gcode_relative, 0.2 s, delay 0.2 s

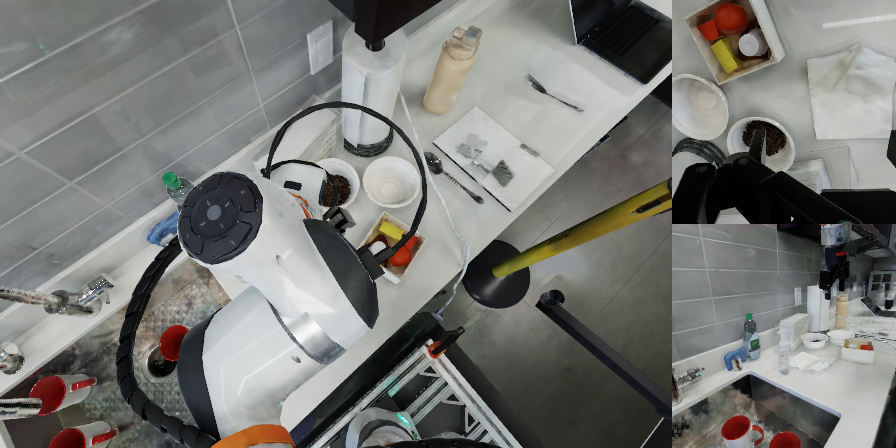R 368 -132 302, 6 -26 -96, 12 96 -25, 88. Camera 229 -60 849, 26 -21 -94, -61 -79 0

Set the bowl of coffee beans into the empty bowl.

G91 G1 X34.7 Y-14.3 Z-41.0 A-6.3 B1.2 C3.2 S88.2
